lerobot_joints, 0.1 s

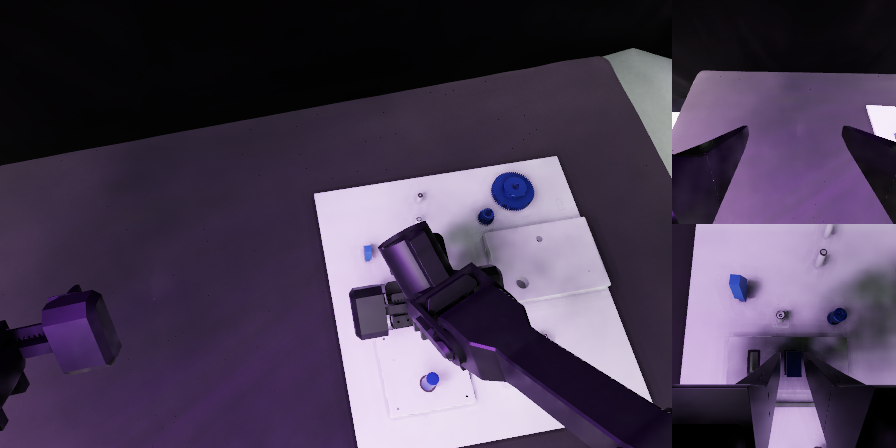R joints 20 96 52 -21 10 21, 352 -151 30, 45 -3 -89, -4 -100 1, 21. L joints 0 71 73 -45 1 -1, 352 245 267, 74 -2 -68, 0 -100 3, 86. Camera 157 -4 754, 40 -8 -91, -21 -98 -1
{"right_j1.pos": 20.5, "right_j2.pos": 96.0, "right_j3.pos": 52.1, "right_j4.pos": -21.4, "right_j5.pos": 10.3, "right_j6.pos": 20.6, "right_grip.pos": 25, "left_j1.pos": -0.1, "left_j2.pos": 71.0, "left_j3.pos": 73.2, "left_j4.pos": -44.8, "left_j5.pos": 1.2, "left_j6.pos": -1.0, "left_grip.pos": 100}

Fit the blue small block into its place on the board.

{"right_j1.pos": 20.5, "right_j2.pos": 94.7, "right_j3.pos": 53.2, "right_j4.pos": -23.7, "right_j5.pos": 10.3, "right_j6.pos": 20.6, "right_grip.pos": 25, "left_j1.pos": -0.1, "left_j2.pos": 71.0, "left_j3.pos": 73.2, "left_j4.pos": -44.8, "left_j5.pos": 1.2, "left_j6.pos": -1.0, "left_grip.pos": 100}
